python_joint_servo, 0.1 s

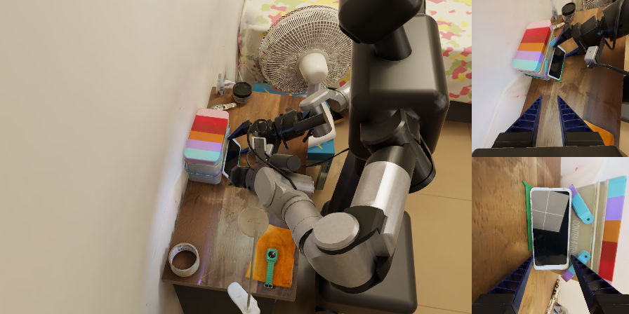R joints 3 -20 44 -109 43 38 -116, 380 -63 43, 84 27 -47, 49 1 87, 78. L joints -59 94 -77 -139 46 24 83, 332 138 177, 41 -56 -72, -91 -27 -31, 33. Camera 237 785 1194, 10 -57 -82, -99 -16 0
right.servo_j([0.055, -0.356, 0.768, -1.909, 0.749, 0.657, -2.028])
right.gripper.move(0.078)
left.servo_j([-1.025, 1.638, -1.336, -2.418, 0.797, 0.424, 1.450])
left.gripper.move(0.033)

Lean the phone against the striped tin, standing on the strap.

right.servo_j([0.078, -0.363, 0.775, -1.935, 0.753, 0.668, -2.033])
right.gripper.move(0.087)
left.gripper.move(0.034)
